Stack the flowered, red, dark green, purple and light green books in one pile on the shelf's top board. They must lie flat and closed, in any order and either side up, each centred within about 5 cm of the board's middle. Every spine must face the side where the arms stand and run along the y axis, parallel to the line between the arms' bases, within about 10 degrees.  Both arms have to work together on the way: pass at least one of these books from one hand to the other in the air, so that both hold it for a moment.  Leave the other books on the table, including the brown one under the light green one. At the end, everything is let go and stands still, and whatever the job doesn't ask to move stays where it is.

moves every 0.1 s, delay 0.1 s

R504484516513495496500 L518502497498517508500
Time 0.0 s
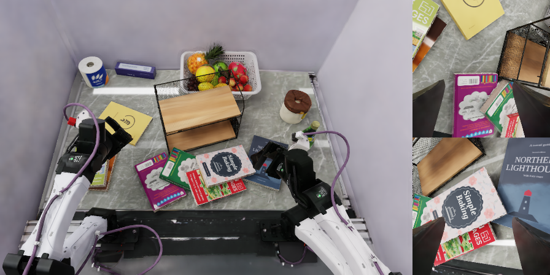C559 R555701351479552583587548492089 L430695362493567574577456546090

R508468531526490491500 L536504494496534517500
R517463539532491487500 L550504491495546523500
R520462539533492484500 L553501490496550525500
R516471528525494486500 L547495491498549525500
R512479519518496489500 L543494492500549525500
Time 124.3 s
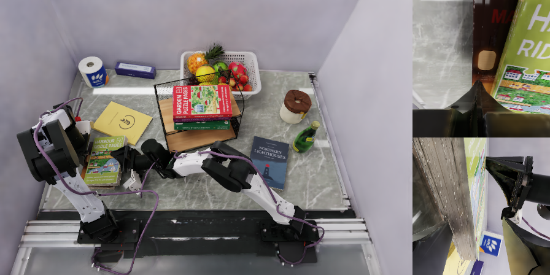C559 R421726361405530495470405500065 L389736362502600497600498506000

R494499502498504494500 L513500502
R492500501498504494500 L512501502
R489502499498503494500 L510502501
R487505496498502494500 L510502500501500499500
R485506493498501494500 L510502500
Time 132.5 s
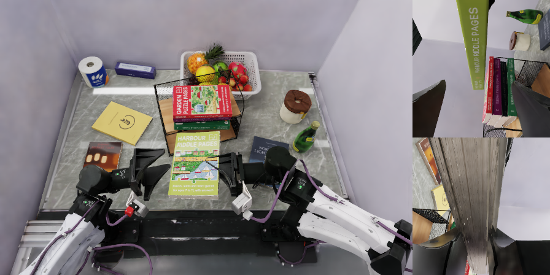C559 R504667329401512499488401508022 L478671332599490512511599493085

L530486513503494499486
L521478511505494497486
L515474507507496496486
L507475503507498496486
L503477500507500496486
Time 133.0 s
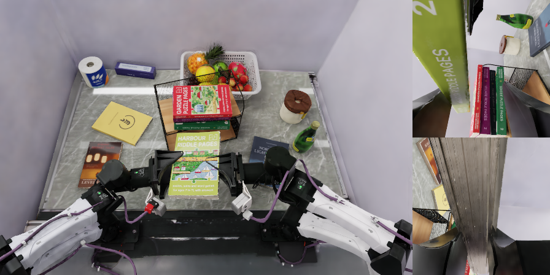C559 R504668329401513499487401509022 L489675334599495513506599487061

L500479499507500496486
L500480498506501496486
L500482498506501497486
R499497500 L500483498505501497486
R499497500 L501484498505501497486
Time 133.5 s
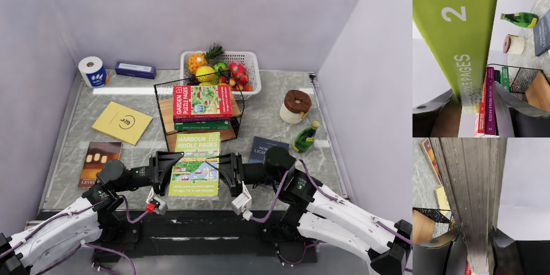C559 R504669329401514499486401510022 L490673335599494514508599489037

R499496500 L501486498504501498486
R499496500 L501490498503501498486
R499497500 L501493498502501499486
L501495498502501499487
L500496498501501499493
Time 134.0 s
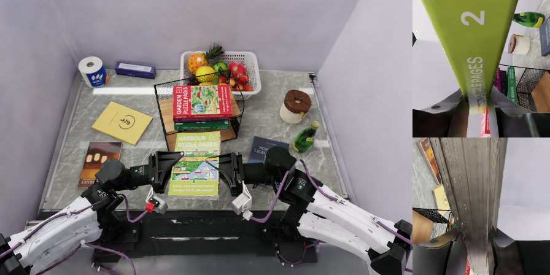C559 R504668329401513499487401509022 L490670335599492514510599492022

L500498498501501499493
L500498498501501500493
L500498498
L500498498
L500499498
L500499498
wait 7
L501502499
L501502499
hold
hold
R501503498499498499540 L501501499499501500478
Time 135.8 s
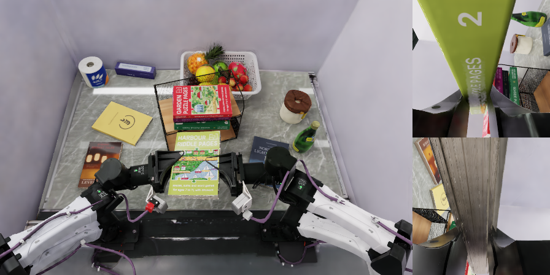C559 R504667329401512499488401508022 L490669335599491514510599493022

R502505495499497498540
R512507492498495497540
R522514489496494495506 L498495503501497498490
R538518494495497494500 L496493506502495497490
R550521498496502493500 L496493507501495497490
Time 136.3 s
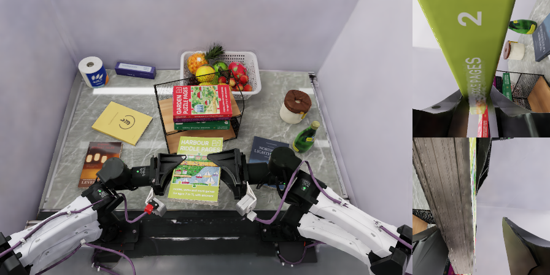C559 R507665328400509497490401505064 L491671333599494509506599490022

R553541510495513487500 L496496510499493498490
R550562517492521482500 L496499512498493499490
R533583522487522476500 L495497524492486500490
R521596525484522473500 L495495534487481501490
R511596524483518473500 L493484553480470501490
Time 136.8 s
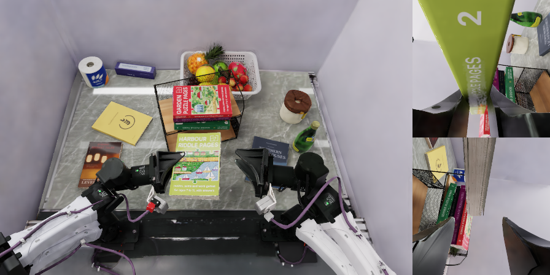C559 R525668334403514521486401501064 L490671336598494517508599490022

R506589521485514474500 L491473566477462500490
R505576515486509478500 L488468575475454501490
R505566509487506482500 L484469578475449501490
R505549501489503487500 L481475573476446504490
R504538495491500491500 L479479567478445506490
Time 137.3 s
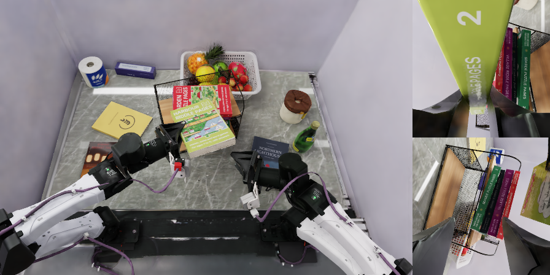C559 R526688341412535532467406513064 L491661360582508557512594469022

R503531494491499493500 L480485557482444510490
R504531494491499493500 L481490548485444513490
R504531494491499493500 L484495536491445518490
R504531494491499493500 L486498527495447522490
R504531494491499493500 L487502517500452526490
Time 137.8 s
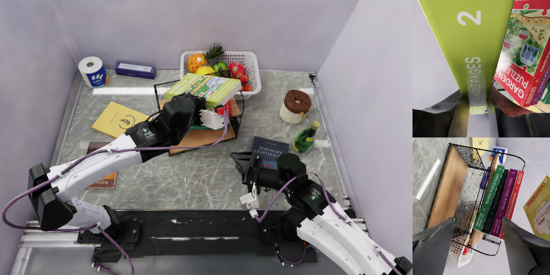C559 R526689341412536532466407513064 L494655382533531589519590461022

R504529494491499494500 L488503509503456529490
R503521495493499495500 L489505505506464527490
R502512496495500497500 L492504503508471523490
R500504497 L491510504508479516490
L492513505507485510490
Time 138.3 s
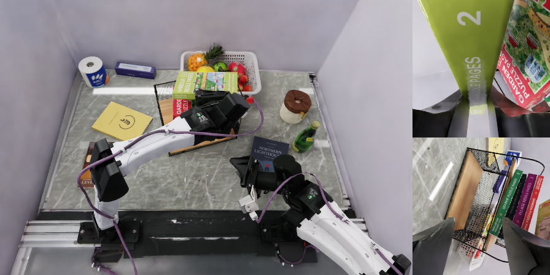C559 R527697340415544528461410519064 L500660389488533594506594468022

L489514504506490506490
R500498500 L488515504505492503490
R500498501 L485513501504493504490
R500498501 L484508500503493505490
R500498501 L485501499503494505490
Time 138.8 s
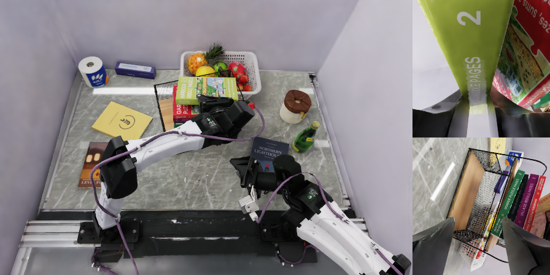C559 R527697339415544528460410520064 L501669391482531593502595469022

R500498500 L485496499503494504490
R500498500 L485496499503494504490
R500498501 L485496499503494504490
R500498501 L485496499503494505490
L484495499503494505490
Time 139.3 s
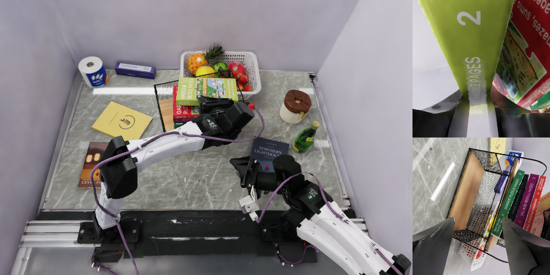C559 R527697339415544528460410520064 L501670391482530594503595470022

R500498500 L485495498503494504490
R500498500 L487495499502495503490
R500498500 L490495499501497502490
R500498500 L493495499
R500498501 L496496498
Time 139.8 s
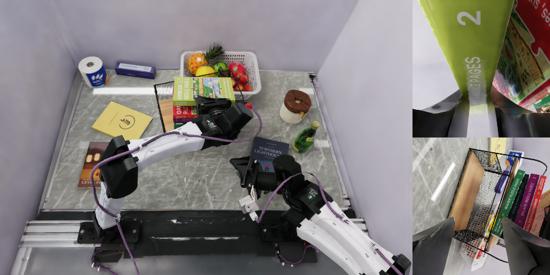C559 R527697339415544528460411520064 L499670391476527593501596472022

R500498501 L498496498
R500498500 L499495498
R500498500 L499496498
R500498501 L500496499
L501497499
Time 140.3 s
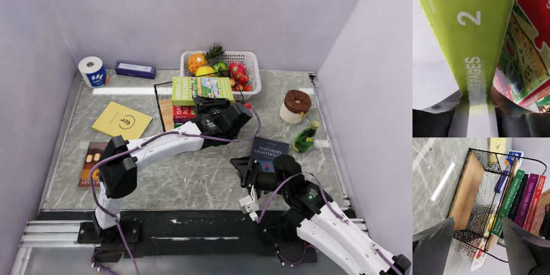C559 R527697339415544528461410520064 L498669391476527593500596472022

hold
hold
hold
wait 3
L501507498489500498537
L500513495479500496537
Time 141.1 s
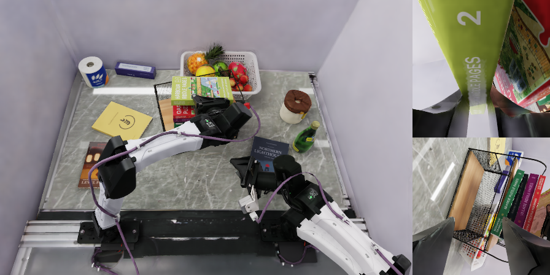C559 R527697339415544528461410520064 L497668390475527593500596472023

L500514494472500497534
L499529493466501503500
L497542490466501510500
L495546486469500512500
L497544478476500510500
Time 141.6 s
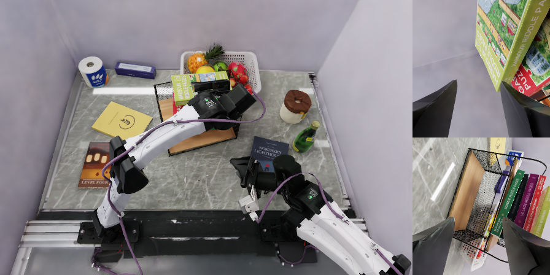C559 R527697339415544528460410520064 L497660389479545587509589456058

L500540473482500507500
L502535465486500506500
L504530456488500505500
L500521447490501504500
L493511442492500503500
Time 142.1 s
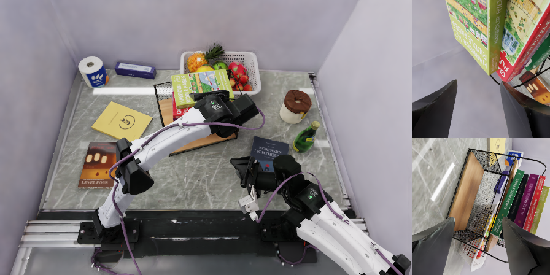C559 R527697339415544528461410520064 L496665382475552581506585447058

L490506451493501502500
L491505462494501502500
L494511478494500504500
L496517488493499506500
L499520493493499507500
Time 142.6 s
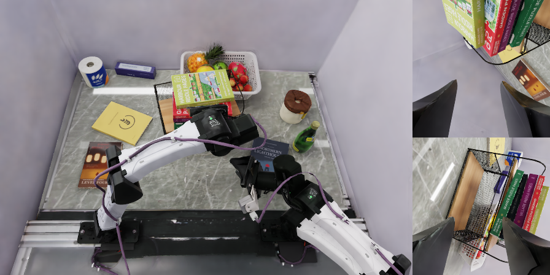C559 R527697340415544528461410520064 L495661366479554581507584446058

L500520494493500507500
L501520494494500507500
L502520495494500507500
L502519495494500506500
L503516496494501505500
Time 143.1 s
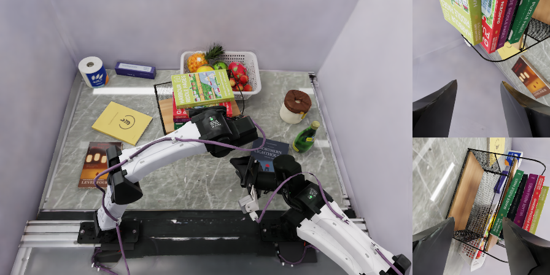C559 R527697340415544528461410520064 L494662366477555581506584445058

L504515497495501504500
L504511498497501502500
L502505499
hold
L501498501
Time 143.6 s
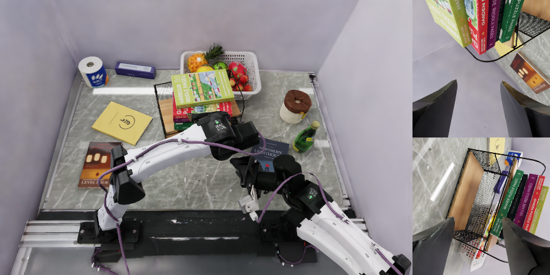C559 R527697340415544528461410520064 L494667364475557578501581441058

L501497501
L501497501
L501497501
L501497501
L501497501
L500497501
L500497501
L499497501
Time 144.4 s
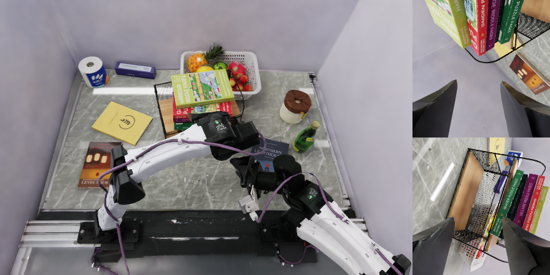C559 R527697340415544528461410520064 L495667364475557578502581441058

L499497501
L499497501
L499497500
L499497500
R505490516485509498460 L479504504498489483460
R510479533469518496460 L459511507496479466460
R513466552461526496460 L436519507496471456460
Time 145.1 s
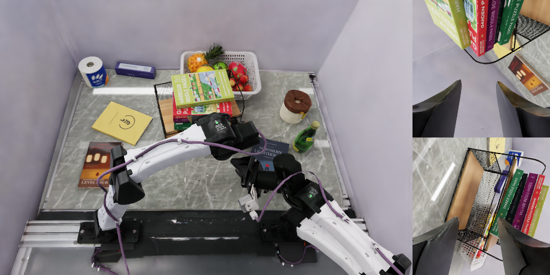C559 R527696340415544528461410521053 L495667364476558578503581441048

R513467557458528497474 L423519508498466452480
R514473553460526499478 L430528504501466453485
R514474549462524501493 L442540501502468456500
R514474550467522503500 L451555501502469459500
R512475551471521504500 L456562502503469461500
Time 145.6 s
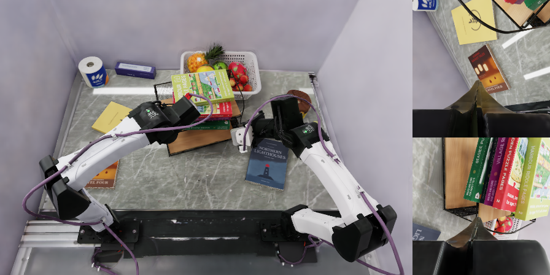C559 R531676372427559535476430567000 L459676366477571566565562456000

R507482549475517504500 L462566504505470464500
R503486547478515505500 L466567505507471466500
R500493541482511505500 L471569508508473470500
R499496536485509505500 L473569509508474474500
R498500523489506503500 L477565511507477479500
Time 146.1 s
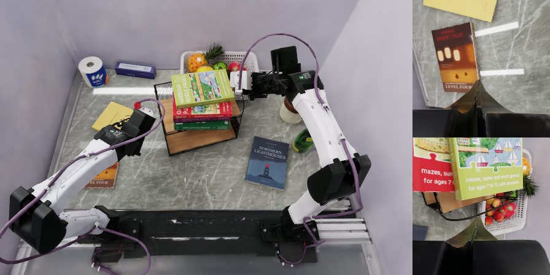C559 R533665397431561539494442581000 L438699363477577559591538487000

R499501514491504503500 L480562512506480482500
R500503501493502502500 L483555510504483486500
R501502495494502501500 L484552507502485489500
R500503491494501501500 L488543502499489493500
R501503491495501501500 L491535498497492495500
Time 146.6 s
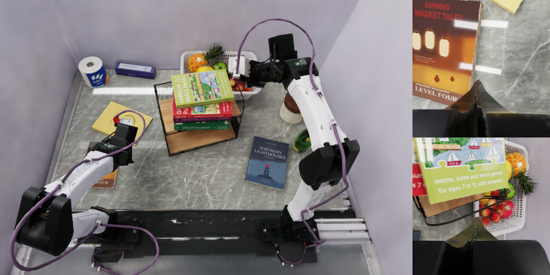C559 R532664406431561539499445584000 L426722362472580553596524513000

R501504492495501501500 L497521499498496496500
R501504492495501501500 L500514501499498496500
R500504492495501500500 L501510500500498497500
R501503493496500500500 L501510499499498497500
R500502495 L501510498498498497500
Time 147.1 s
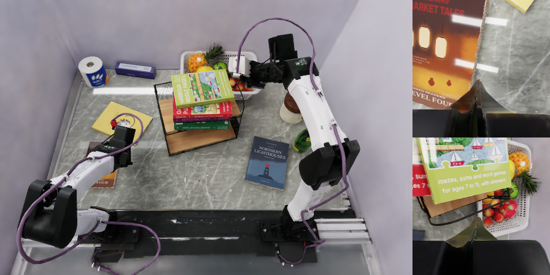C559 R532665405431562538500448585000 L424728362471581551596522518000

R501500498 L500511497498499498500
L500510497
R500498500 L500506498
R500497501
R500498501
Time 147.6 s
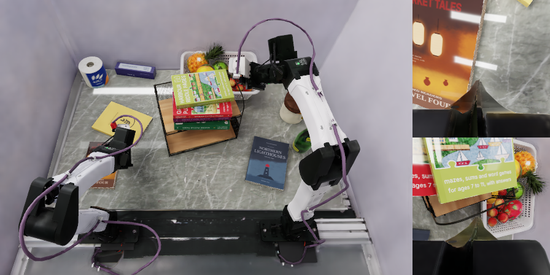C559 R532666404431563536500450587000 L424731361472583549596522519000

R500498501
R500498501
R500498501
R500498501
R500498501
R500498501
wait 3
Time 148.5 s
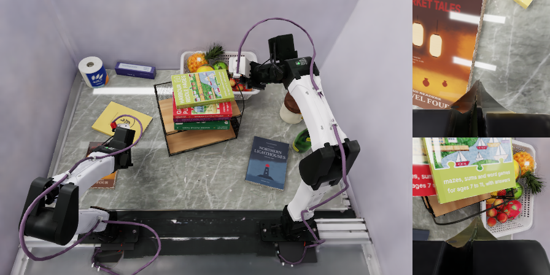C559 R532665404431563536500450586000 L424731362473583549596521519000

hold
R497509504502500501500 L500508504502500499500
R495517507504501501500 L501517509505500499500
R494525504503501501500 L499523506503501499500
R494525500501501500500 L497525501501502500500
R493512498 L494516501500502500500
R490503496502502500500 L492510501
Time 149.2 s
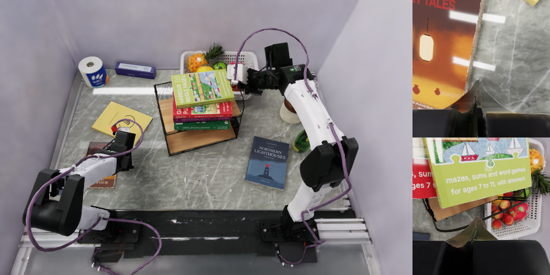C559 R532674405431563536500451587000 L423737362472583549596520520000

R488499492 L490505500
R487499489 L490504499500503500500
R489500487 L491502499499503500500
R492501486 L491500499500503501500
R493501486 L491500499500503501500
